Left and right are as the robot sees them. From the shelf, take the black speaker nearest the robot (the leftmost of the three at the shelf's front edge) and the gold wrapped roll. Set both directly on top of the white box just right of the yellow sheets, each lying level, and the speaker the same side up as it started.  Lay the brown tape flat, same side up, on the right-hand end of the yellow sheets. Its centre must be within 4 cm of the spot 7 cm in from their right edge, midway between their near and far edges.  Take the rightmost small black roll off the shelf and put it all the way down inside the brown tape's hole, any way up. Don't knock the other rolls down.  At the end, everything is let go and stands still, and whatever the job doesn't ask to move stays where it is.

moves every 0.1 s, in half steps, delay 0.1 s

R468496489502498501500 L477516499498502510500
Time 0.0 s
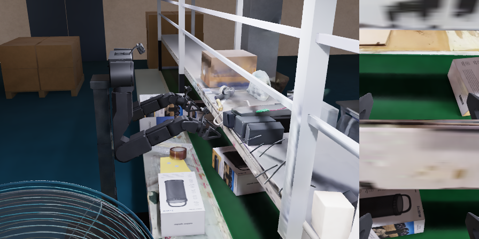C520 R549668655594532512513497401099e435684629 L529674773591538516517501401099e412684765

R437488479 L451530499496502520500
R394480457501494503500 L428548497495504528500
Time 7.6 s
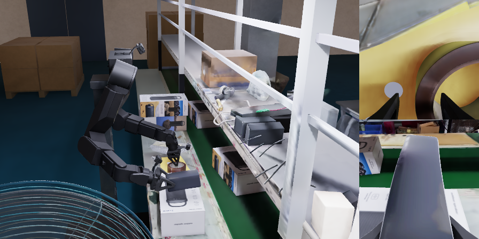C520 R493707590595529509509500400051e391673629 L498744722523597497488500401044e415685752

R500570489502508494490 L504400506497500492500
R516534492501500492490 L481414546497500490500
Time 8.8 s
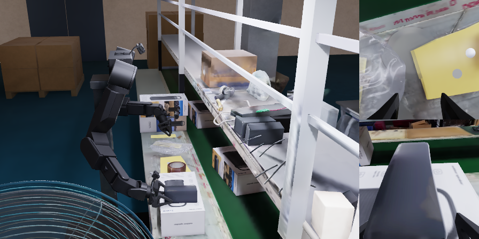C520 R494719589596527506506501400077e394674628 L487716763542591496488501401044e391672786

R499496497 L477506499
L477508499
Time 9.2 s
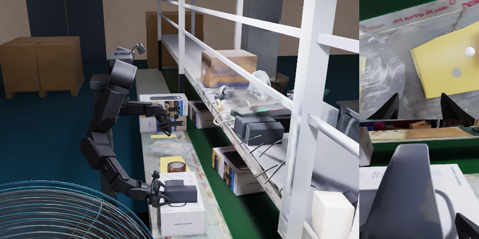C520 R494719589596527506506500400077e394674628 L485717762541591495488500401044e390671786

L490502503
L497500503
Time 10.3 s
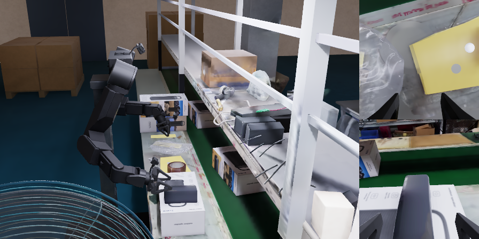C520 R492697592595528516516502401077e389671626 L484717763540592495488500401044e389671786

R531428567487440506493
R532440571487438506493
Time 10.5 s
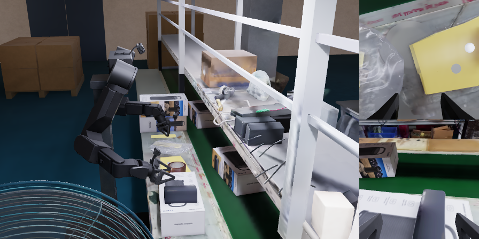C520 R496688598590529533535498406075e390668617 L484717763540592495488500401044e389671786

R528450576490438509493
R524454574489438511500
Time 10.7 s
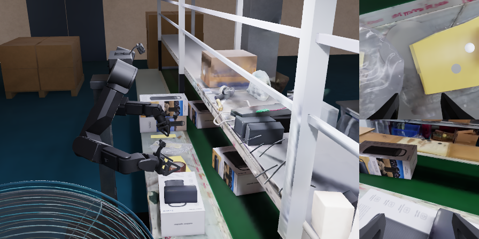C520 R500683605580532550554497416069e394664605 L484717763540592495488500401044e389671786

R524450574490438509495
R523454576490438509500
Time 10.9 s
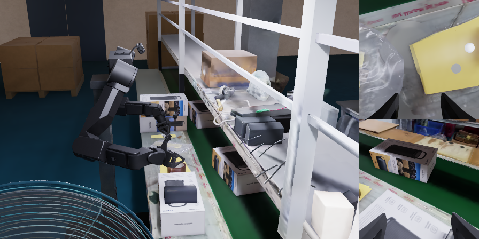C520 R503676611567535565570497429066e400657592 L484717763540592495488500401044e389671786

R524454574490438509494
R530448575491438507500e627406388
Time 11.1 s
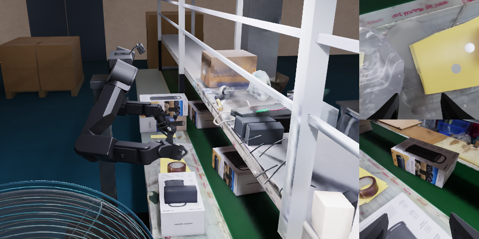C520 R505671619551538577584498446063e410649580 L484717763540592495488500401044e389671786

R533440574487438506495e650386397
R533432574486440507500
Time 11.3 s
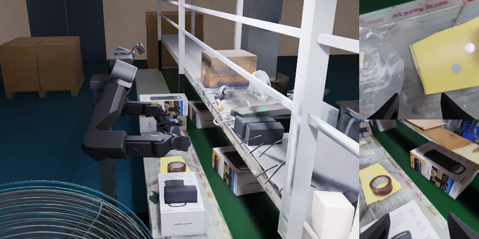C520 R508664626532542585594498466059e424639569 L484717763540592495488500401044e389671786

R540414572484448507500
R545404570480456507500
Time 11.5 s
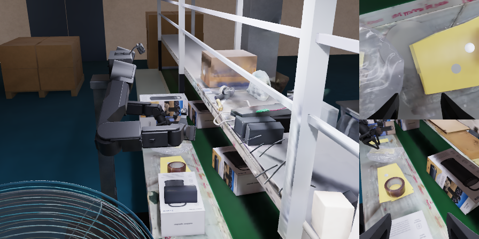C520 R513654634515544588599499484058e441626563 L484717763540592495488500401044e389671786

R544396561477472504500
R547390556476484501500
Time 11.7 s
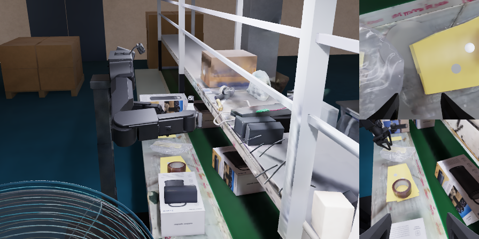C520 R519643640505551586600501493058e454615561 L484717763540592495488500401044e389671786

R562404560477486499500
R584422564479490498500
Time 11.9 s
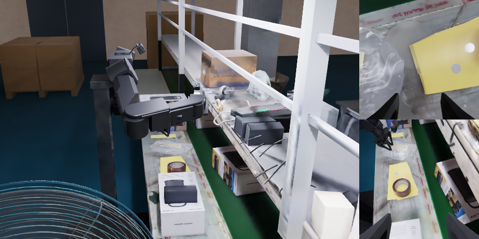C520 R524632644502561580600500498058e466611564 L484717763540592495488500401044e389671786

R613456574485494500500
R629484565485498500500
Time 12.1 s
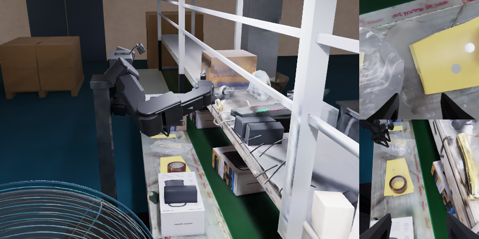C520 R534626652500566575600498501058e478611570 L484717763540592495488500401044e389671786

R616496549490502503500
R593498538492502503500e582468559
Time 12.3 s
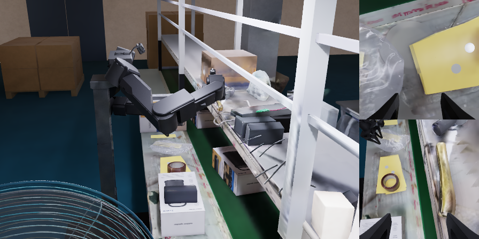C520 R545625658500568573600498501058e489611577 L484717763540592495488500401044e389671786

R550502514494502504500e541464527
R524502499
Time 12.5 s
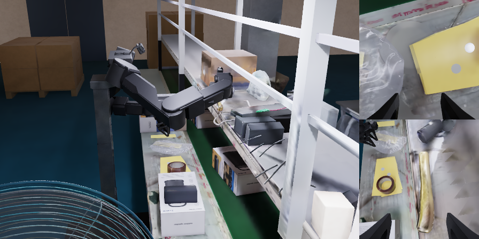C520 R551624660500570572600499501058e495609581 L484717763540592495488500401044e389671786

R505508498
R500510500
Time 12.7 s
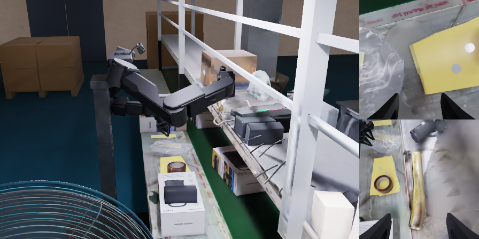C520 R552624659500570572600499500058e495608581 L484717763540592495488500401044e389671786

R500512500
R499510502
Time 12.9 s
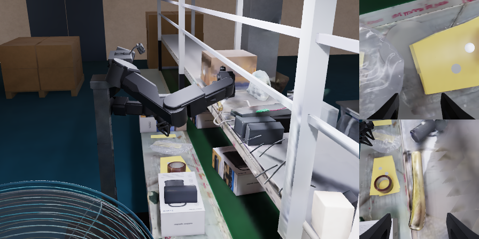C520 R552624659500570572600499501058e495608581 L484717763540592495488500401044e389671786

R500508500
R500506500
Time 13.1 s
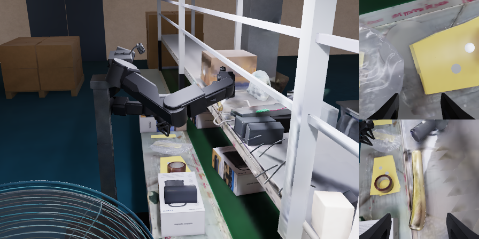C520 R552625659500570571600500501058e495608582 L484717763540592495488500401044e389671786

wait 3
R500520517
R497536533500498500500
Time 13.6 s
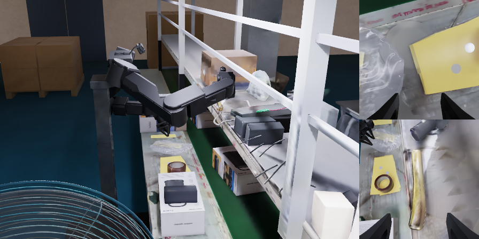C520 R552626659501571571600499500058e496609582 L484717763540592495488500401044e389671786

R492546551
R493540553e515520521
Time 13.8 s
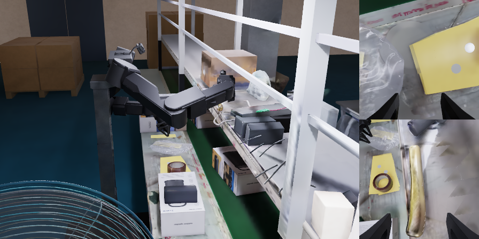C520 R552632663500571570600501500058e497611584 L484717763540592495488500401044e389671786

R493530549e512516518
R492532540
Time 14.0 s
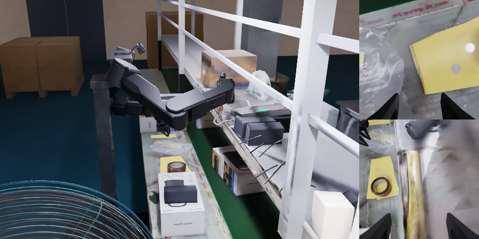C520 R552635667500571571600500500058e498613585 L484717763540592495488500401044e389671786

R492518531
R490504520
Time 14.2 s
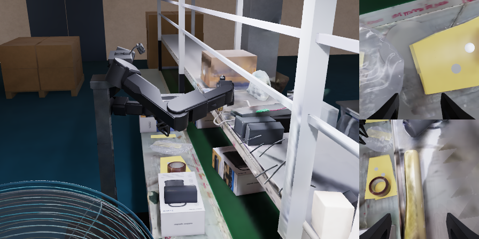C520 R552639670499571571600501501058e499615586 L484717763540592495488500401044e389671786

R495492507502498496460
R498490504502498496460
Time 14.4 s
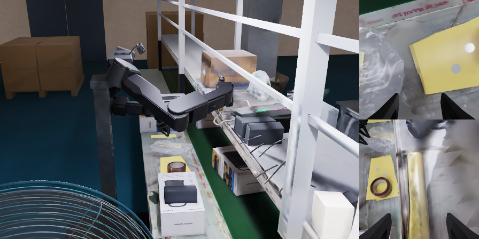C520 R552639671499571571600501501043e499615587 L484717763540592495488500401044e389671786

R498490504501498498460
R499490502503498499476
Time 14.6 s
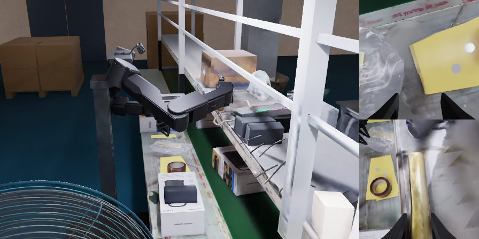C520 R552639671499571571600501501024e499615587 L484717763540592495488500401044e389671786

R499492502501498498476
R501492503501500498476
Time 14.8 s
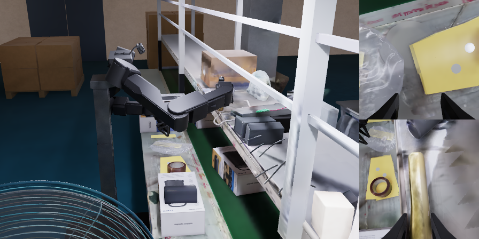C520 R551639671499571571600501501024e499615587 L484717763540592495488500401044e389671786

R501494503
R499494502
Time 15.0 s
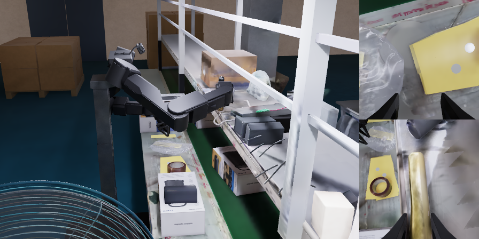C520 R551638671499571571600500501024e499615587 L484717763540592495488500401044e389671786

R499496502
hold
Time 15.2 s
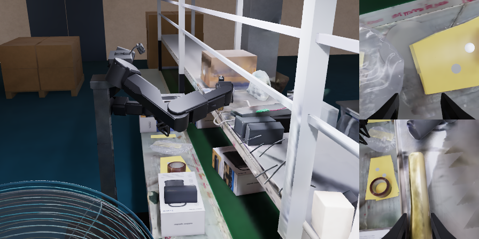C520 R551638671499571571600500501024e499615587 L484717763540592495488500401044e389671786

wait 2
R500472494
R499446487
R457452489501502498490
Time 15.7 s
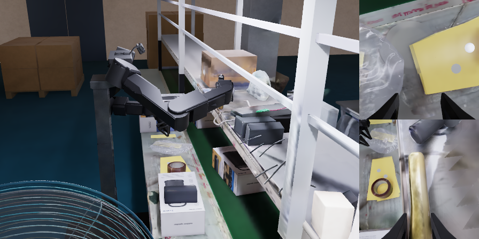C520 R551632671498569572600500502024e499613586 L484717763540592495488500401044e389671786

R415480487500506500490
R367520492500500500490
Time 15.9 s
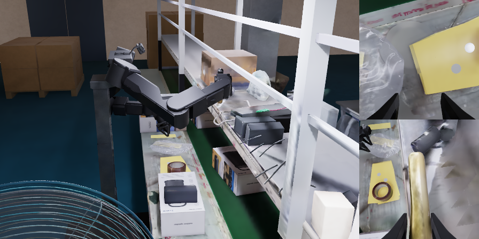C520 R545628670502569572600499498024e495611582 L484717763540592495488500401044e389671786

R352538503502498501490
R359566492499500502490
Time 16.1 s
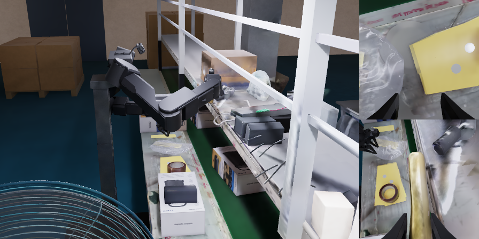C520 R533631670503567574600500496024e487612575 L484717763540592495488500401044e389671786

R373582479500502500490
R408606456497504503490
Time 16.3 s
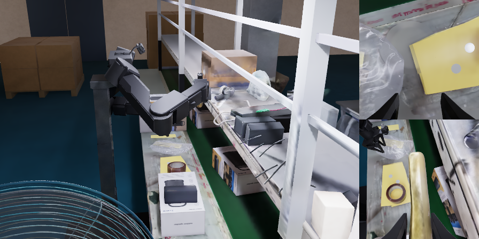C520 R521638669505566575600498495024e478612570 L484717763540592495488500401044e389671786

R432618444495504507490
R458624438495508507490
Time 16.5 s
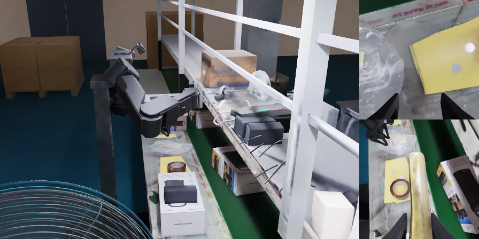C520 R514649665506566575600497495024e470612566 L484717763540592495488500401044e389671786

R470630430495512507490
R476630426494512509490
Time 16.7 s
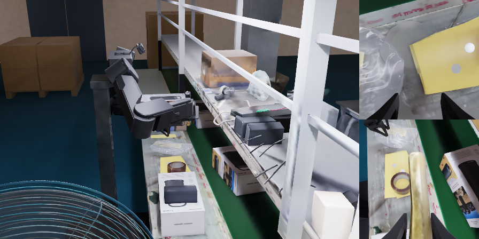C520 R511660660508566575600496493024e465612564 L484717763540592495488500401044e389671786

R480634423492512510490e461512489
R480634423493514508490e468520494
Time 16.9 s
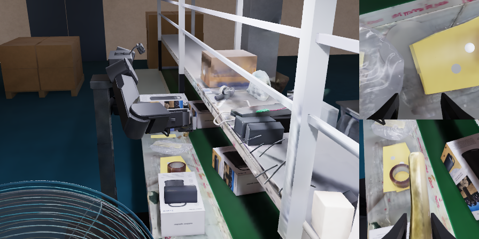C520 R509672654509567573599497490024e462612563 L484717763540592495488500401044e389671786

R478636426495514507490
R476634426494512509490
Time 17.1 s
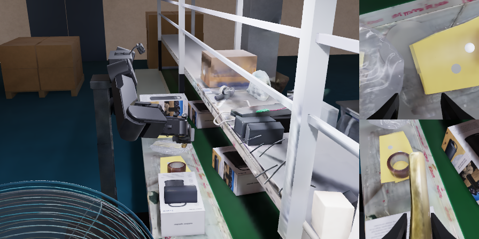C520 R507684647512568573599497487024e459614562 L484717763540592495488500401044e389671786

R475636427494514509490
R471640432494512509490
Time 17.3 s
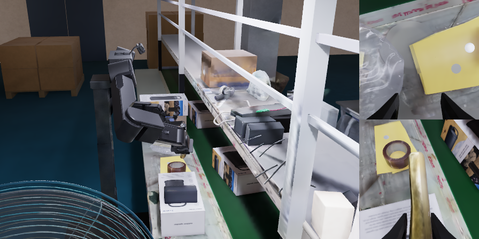C520 R507695641515568572599496483024e458617563 L484717763540592495488500401044e389671786

R465640436495510511490
R477620456496510509490
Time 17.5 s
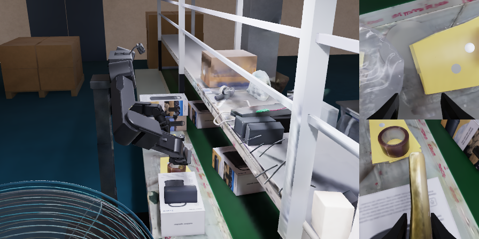C520 R505707637515568572598497482024e457622564 L484717763540592495488500401044e389671786

R483602472494506509490
R486572486495502507490
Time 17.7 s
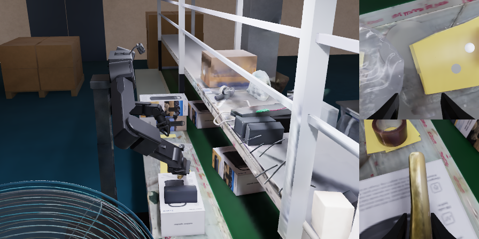C520 R505716634516569571598498480024e457627566 L484717763540592495488500401044e389671786

R487554488496502505490
R492528488497502503528
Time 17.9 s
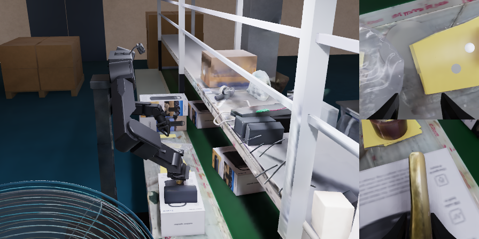C520 R504721634515569571598499480024e457630567 L484717763540592495488500401044e389671786

R493516491497502503528
R492510493499500502525
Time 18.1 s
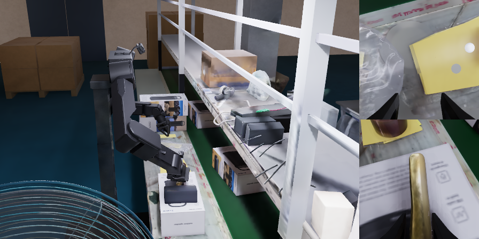C520 R504721634516569570598499479045e457631567 L484717763540592495488500401044e389671786

R492510493498500504507
R492512493
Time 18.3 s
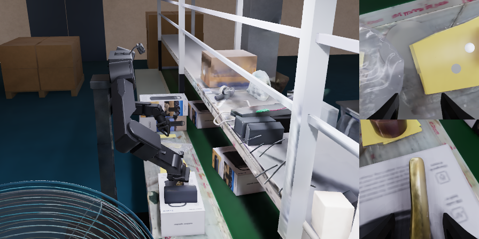C520 R504721634516569571598499479051e457631567 L484717763540592495488500401044e389671786

R492512493
R493508495
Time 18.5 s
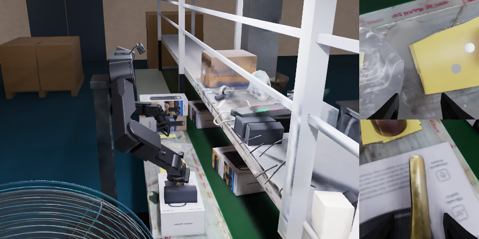C520 R503722633515570570598499479051e457631567 L484717763540592495488500401044e389671786

R496506498
R498504499
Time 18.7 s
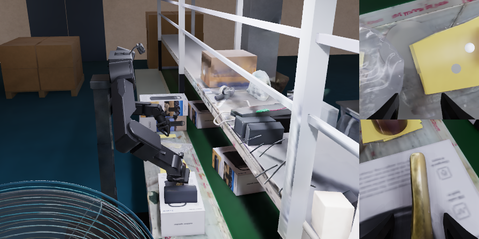C520 R503722633515570570598500479051e457631567 L484717763540592495488500401044e389671786

hold
hold
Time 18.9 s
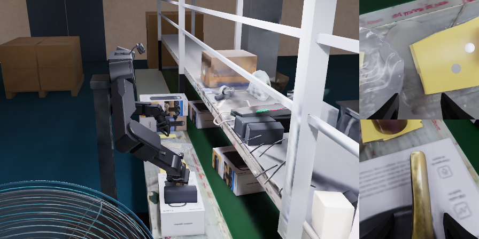C520 R503723633515570570598500479051e457631568 L484717763540592495488500401044e389671786

hold
R498470495
R497442490
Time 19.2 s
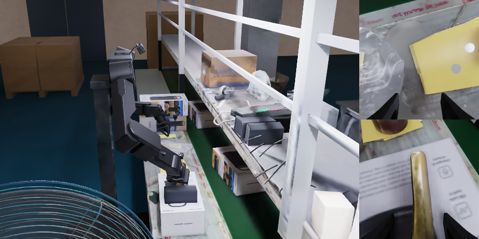C520 R503722633515571569598501478051e457630567 L484717763540592495488500401044e389671786

R499402491502500496500
R502380496502502496500
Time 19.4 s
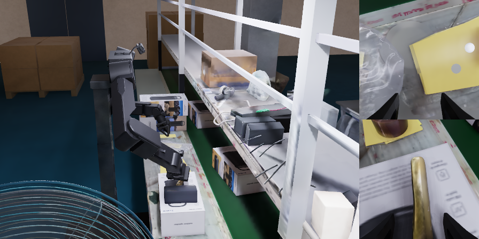C520 R504714632516570569597501477051e457624565 L484717763540592495488500401044e389671786

R508384544509504495500
R520394584515508491500
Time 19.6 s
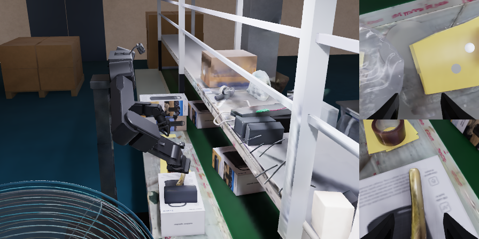C520 R506703632519570569596500474051e456618562 L484717763540592495488500401044e389671786

R523402615521510491500
R525400620523508492500
